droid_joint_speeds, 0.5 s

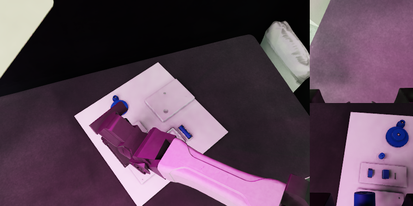R joints 39 106 84 -35 7 12, 349 21 103, 51 26 -82, 44 -90 -1, 29. L joints 27 87 75 -53 3 6, 289 389 137, 40 14 -91, 33 -94 0, 32. Camera 144 8 757, 45 -15 -88, -31 -95 0

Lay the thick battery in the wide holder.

[-0.55, -0.31, -0.30, -0.02, -0.20, -0.32, 1.00, 0.00, 0.00, 0.00, 0.00, 0.00, 0.00, 0.57]
